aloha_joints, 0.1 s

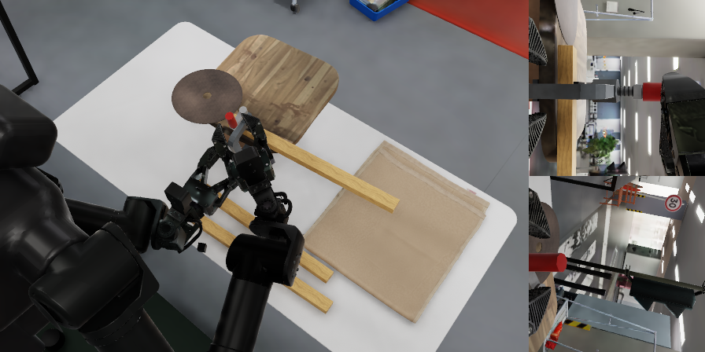R joints 1 -36 8 -119 -25 7 38, 467 -68 317, 51 86 -3, 84 -50 21, 49. L joints -14 1 -61 -74 -1 -17 67, 478 -61 191, 98 9 16, 10 -100 0, 48. Camera -68 -611 1270, 41 35 -84, 64 -77 -1
[-0.237, 0.026, -1.065, -1.292, -0.019, -0.293, 1.161, 0.51, 0.009, -0.625, 0.148, -2.072, -0.429, 0.116, 0.660, 0.51]

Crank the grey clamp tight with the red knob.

[-0.252, 0.028, -1.073, -1.290, -0.013, -0.291, 1.162, 0.50, -0.007, -0.617, 0.162, -2.070, -0.423, 0.124, 0.653, 0.50]
